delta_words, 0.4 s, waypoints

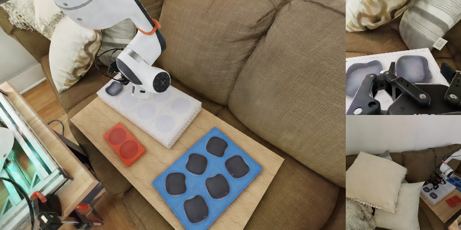R -271 596 604, -56 49 67, 77 -1 64, 87. Camera 880, -9 86 50, 99 11 0

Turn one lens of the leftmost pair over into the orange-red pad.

R left 2 down 4 near 4 tipnear 1 ccw 1 open 1
